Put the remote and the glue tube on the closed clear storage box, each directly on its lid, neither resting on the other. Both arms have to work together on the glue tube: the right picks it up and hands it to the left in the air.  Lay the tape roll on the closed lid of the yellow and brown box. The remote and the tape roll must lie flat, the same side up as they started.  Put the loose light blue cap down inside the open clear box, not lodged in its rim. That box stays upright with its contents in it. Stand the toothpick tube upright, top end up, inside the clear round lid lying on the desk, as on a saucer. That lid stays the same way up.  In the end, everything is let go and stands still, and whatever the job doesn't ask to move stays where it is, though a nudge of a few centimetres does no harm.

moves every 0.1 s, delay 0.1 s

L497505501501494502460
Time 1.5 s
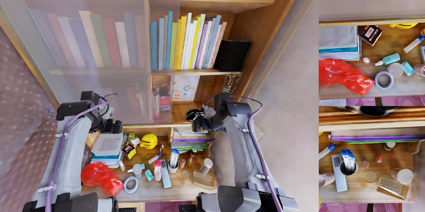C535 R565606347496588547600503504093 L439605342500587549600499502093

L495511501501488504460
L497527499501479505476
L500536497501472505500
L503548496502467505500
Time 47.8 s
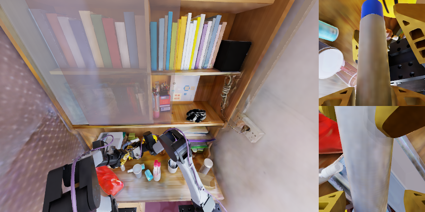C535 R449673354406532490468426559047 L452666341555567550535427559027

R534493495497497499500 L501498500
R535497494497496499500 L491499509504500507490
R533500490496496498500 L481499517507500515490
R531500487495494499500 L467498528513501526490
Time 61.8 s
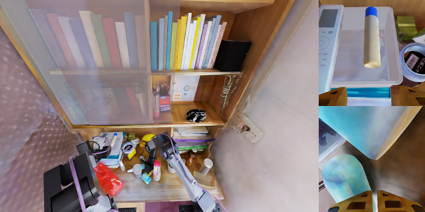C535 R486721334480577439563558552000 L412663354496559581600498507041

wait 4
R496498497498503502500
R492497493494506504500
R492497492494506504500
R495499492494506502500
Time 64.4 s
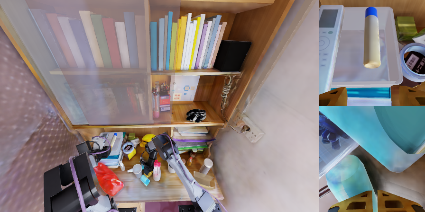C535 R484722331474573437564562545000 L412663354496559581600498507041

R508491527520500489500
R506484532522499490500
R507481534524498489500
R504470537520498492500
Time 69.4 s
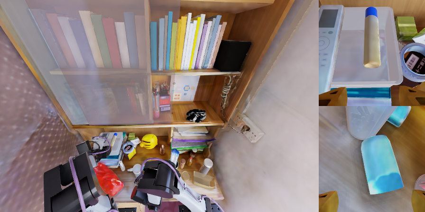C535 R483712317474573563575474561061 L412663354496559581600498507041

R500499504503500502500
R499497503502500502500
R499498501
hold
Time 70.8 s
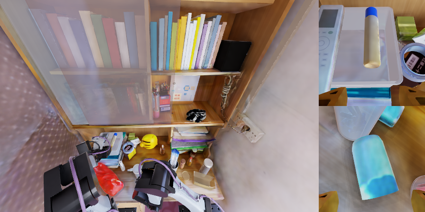C535 R485716321476570568577471557061 L412663354496559581600498507041

R490511516506505506500
R492511513505504505500
R494508507502502503500
R495503502500501502500
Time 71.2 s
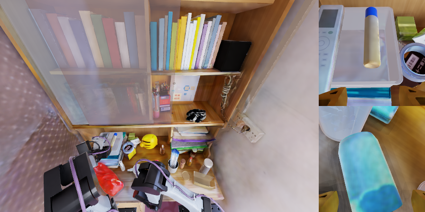C535 R484720324478566571580471552061 L412663354496559581600498507041

R496502500
R496501499
R496501499
R496501499
R496501499
R496501500
R496501499
R497502499
R498502499
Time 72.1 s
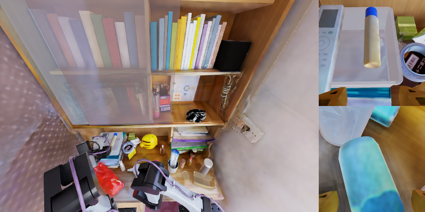C535 R484720324477566571580471552061 L412663354496559581600498507041

R499502499
R500502499
R500501499
hold
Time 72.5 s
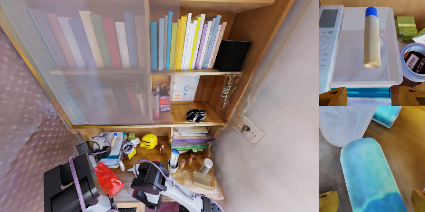C535 R483720324477566571580471552061 L412663354496559581600498507041

hold
hold
R500501499500499500460
R500501499500499500460
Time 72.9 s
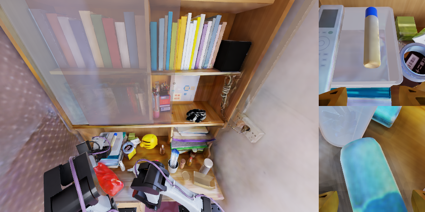C535 R483720324477567571580472552045 L412663354496559581600498507041

R501501499500499499460
R501500500500500500460
R501500500500500500460
hold
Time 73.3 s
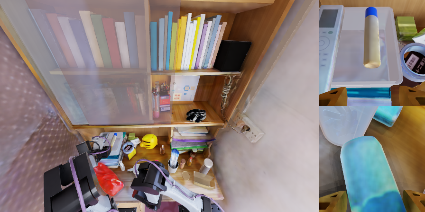C535 R483721324477567571580472553045 L412663354496559581600498507041

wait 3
R508493495501500498490
R514485491501500496490
R518479488500501496490
R518473487499503497490
R510473484495505500490
R506477482492507502490
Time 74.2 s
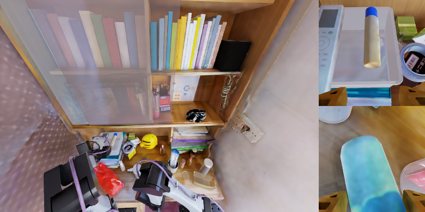C535 R490717320482570569579469553045 L412663354496559581600498507041

R511481477488511502490
R518486473485514500490
R521485468481519501490
R523482465478523502490
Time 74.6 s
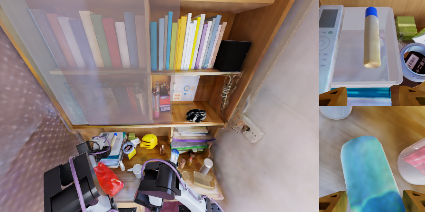C535 R492712313486578560585478548045 L412663354496559581600498507041

R532480465475531503490
R541480466474537503490
R550481473476540502490
R557482480478542501490
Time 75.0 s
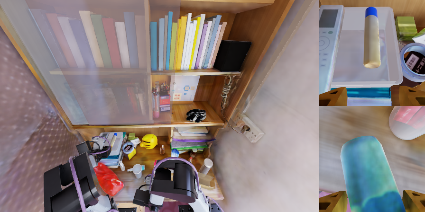C535 R498706304495591542597494525045 L412663354496559581600498507041

R564483492482544499490
R564483498485544498490
R563484502487544498490
R561484503488544498490
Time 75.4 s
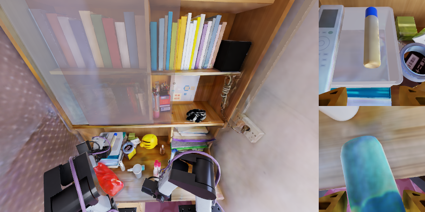C535 R515701305508596526598497480045 L412663354496559581600498507041

R558483504489543499490
R554483503490543500490
R550482501491542501490
R547483499491542502490
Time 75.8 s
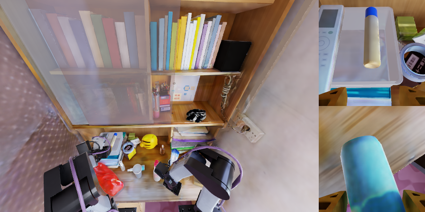C535 R530697311514598512577497436045 L412663354496559581600498507041

R545482497492542503490
R543482496493542504490
R541482493495541505490
R539482491497541506490
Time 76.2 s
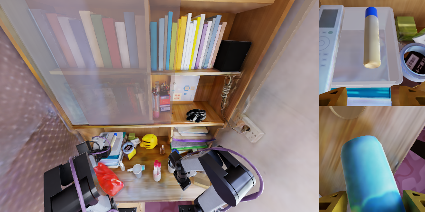C535 R544692315511599503540498408045 L412663354496559581600498507041

R539482490499541507490
R539483489500541507490
R540485489502541507490
R539485491504540508490
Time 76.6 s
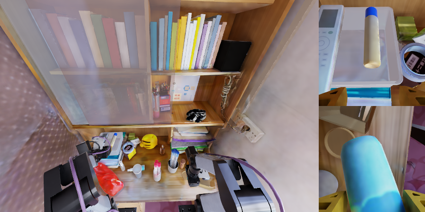C535 R558687317505600504493505400045 L412663354496559581600498507041

R543485501509540508490
R545484510514540507490
R545489517516539508490
R546492526519539509490
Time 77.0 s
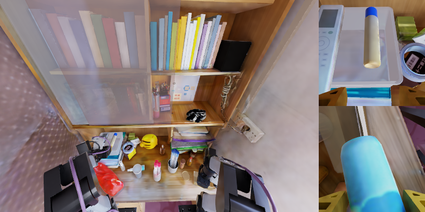C535 R573685316501599511448510415045 L412663354496559581600498507041

R544500532521536510490
R541507535522533511490
R529513532519524509490
R522516528516518507490
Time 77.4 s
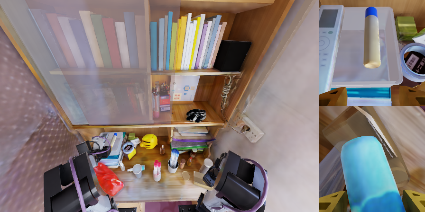C535 R585691321495597523419510442045 L412663354496559581600498507041

R513515520511511504490
R508515512506507503490
R504507508504504501490
R502502505503502500490
